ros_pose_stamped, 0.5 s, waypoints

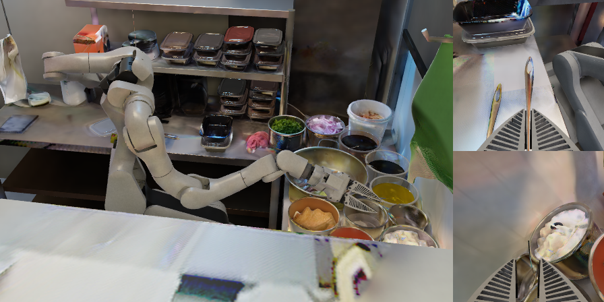R 759 -367 183, 85 -41 -34, -52 -49 -70, 31. L 13 397 65, 62 -31 -72, -44 -90 1, 5. Camera 105 -1482 1219, 11 82 -56, 99 -13 0
right_pose: {position: {x: 0.7587, y: -0.3669, z: 0.1827}, orientation: {x: -0.653, y: 0.493, z: -0.564, w: 0.111}}
right_gripper: {position: 0.0306}
left_pose: {position: {x: 0.0134, y: 0.3971, z: 0.0651}, orientation: {x: 0.905, y: -0.205, z: 0.362, w: 0.090}}
left_gripper: {position: 0.0055}

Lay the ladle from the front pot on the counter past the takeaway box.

right_pose: {position: {x: 0.7659, y: -0.3734, z: 0.1832}, orientation: {x: -0.646, y: 0.500, z: -0.567, w: 0.103}}
right_gripper: {position: 0.0315}
left_pose: {position: {x: 0.0100, y: 0.4049, z: 0.0603}, orientation: {x: 0.909, y: -0.200, z: 0.357, w: 0.084}}
left_gripper: {position: 0.0000}
